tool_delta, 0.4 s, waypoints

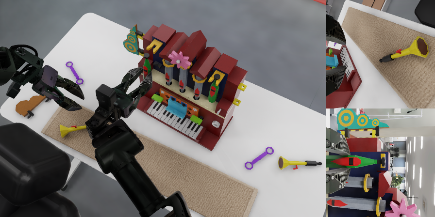R -53 946 664, 54 4 84, 84 0 -54, 24. L -271 1048 612, 69 71 -16, -1 22 97, 43. Camera 1204, 0 87 49, 100 0 0

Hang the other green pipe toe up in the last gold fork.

R503498505500500499489 L589551461474528464508
